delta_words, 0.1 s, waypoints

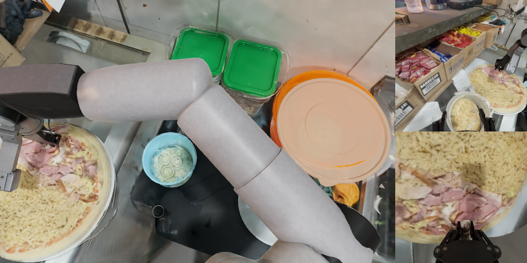R -395 651 241, -22 97 8, -95 -23 21, 17. L -543 434 -166, -26 59 77, 95 -1 32, 70. Camera 885, 0 92 38, 100 0 0

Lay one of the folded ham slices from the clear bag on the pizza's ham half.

R down 4 near 2 tipaway 0 close 4
